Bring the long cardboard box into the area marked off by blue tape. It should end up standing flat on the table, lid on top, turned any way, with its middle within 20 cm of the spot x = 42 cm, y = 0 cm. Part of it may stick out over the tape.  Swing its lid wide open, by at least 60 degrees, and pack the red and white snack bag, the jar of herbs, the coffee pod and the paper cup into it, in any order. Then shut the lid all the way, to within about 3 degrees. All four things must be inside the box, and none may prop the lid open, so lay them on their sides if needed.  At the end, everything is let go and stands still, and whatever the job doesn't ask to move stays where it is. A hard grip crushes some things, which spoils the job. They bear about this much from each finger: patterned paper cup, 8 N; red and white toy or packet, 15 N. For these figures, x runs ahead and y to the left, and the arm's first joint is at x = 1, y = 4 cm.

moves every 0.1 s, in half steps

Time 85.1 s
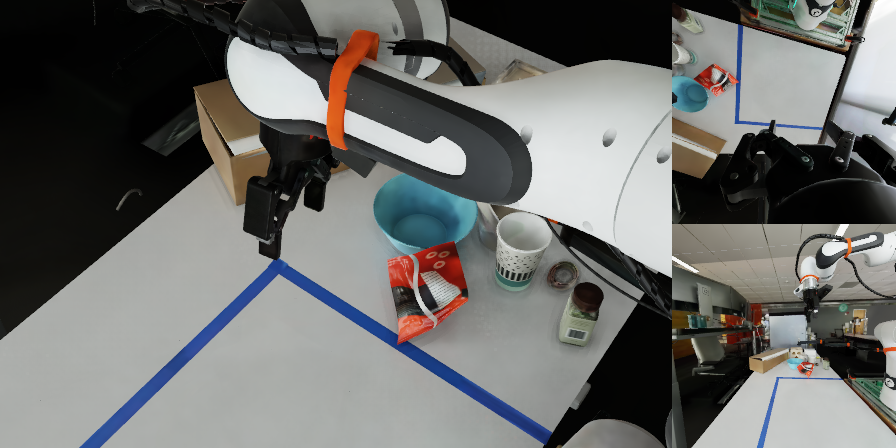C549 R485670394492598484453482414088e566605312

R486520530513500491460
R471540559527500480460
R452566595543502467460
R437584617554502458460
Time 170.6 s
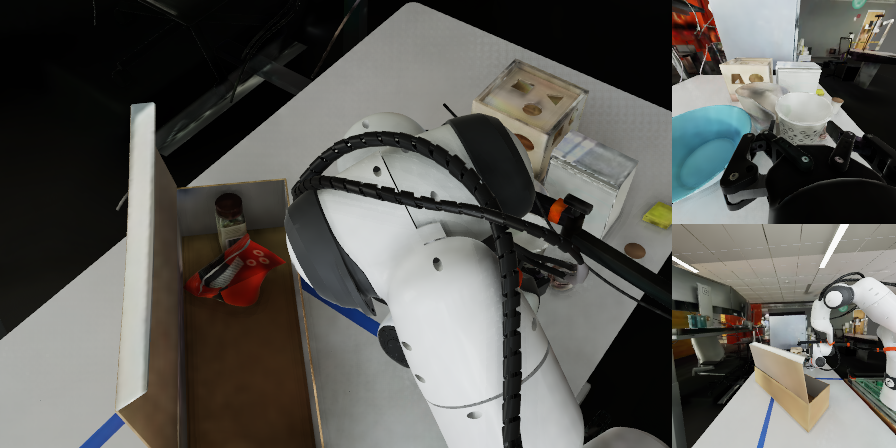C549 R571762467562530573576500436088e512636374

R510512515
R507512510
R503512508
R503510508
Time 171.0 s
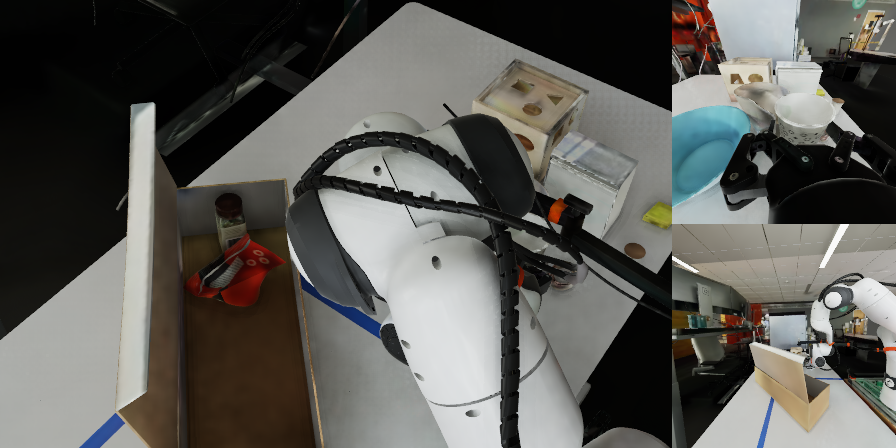C549 R572762468561530573577499436088e512637375

R503510508
R504508507
R503506505
R501504502
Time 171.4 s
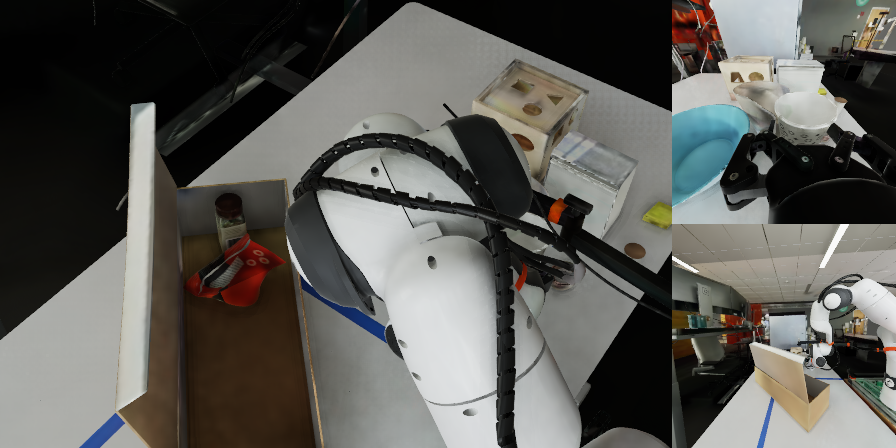C549 R573763469560531574577500437088e512638375

hold
hold
hold
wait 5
R497498499500502500490
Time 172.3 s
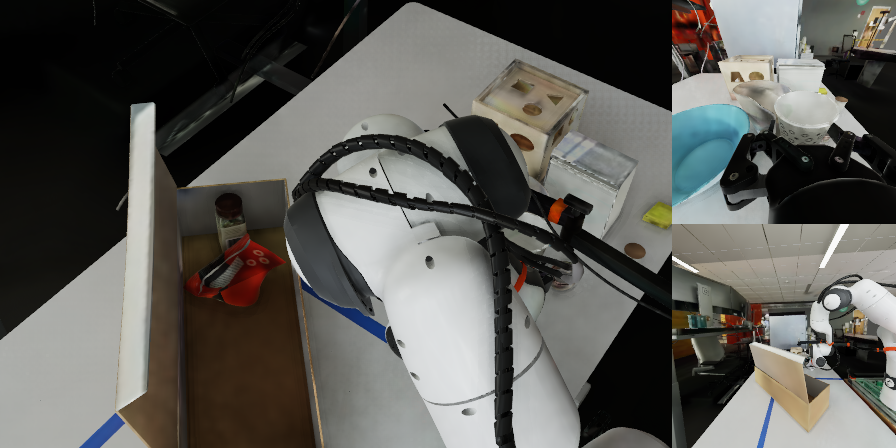C549 R573764469560531574578500437087e511638376

R499498498500502500490
R499498498500502500492
hold
hold
hold
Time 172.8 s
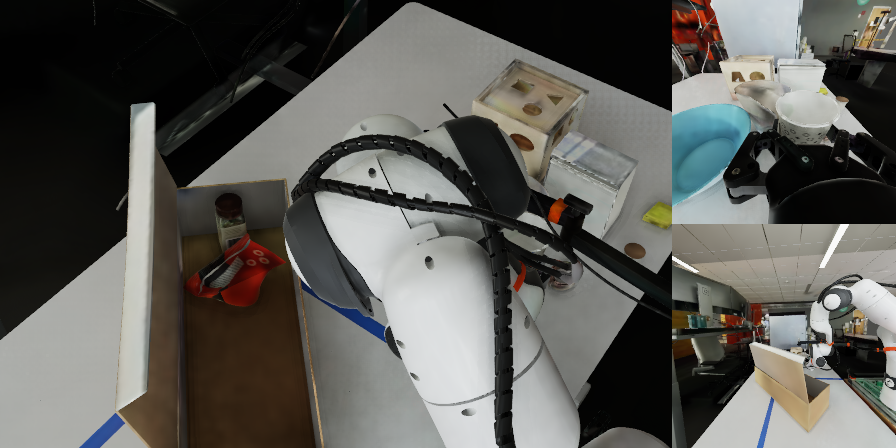C549 R572764469560531574578500437078e511638376

hold
hold
hold
hold
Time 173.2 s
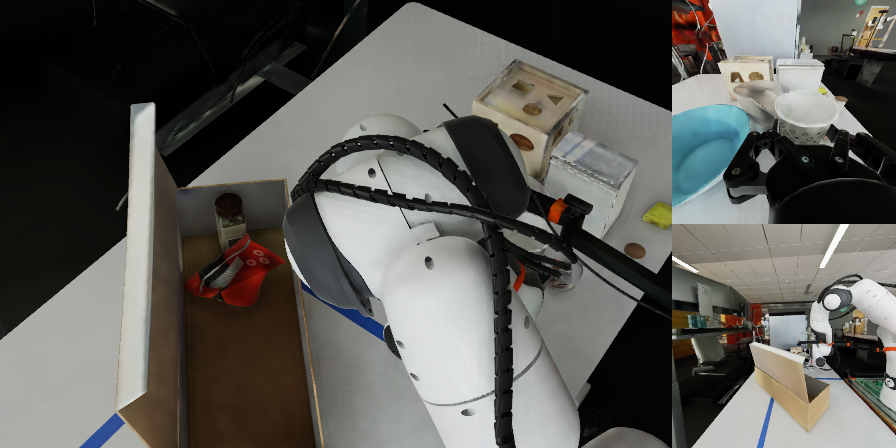C549 R572764469560531573577501436078e511638375

R500480500
R500462500
R493454490
R485450476
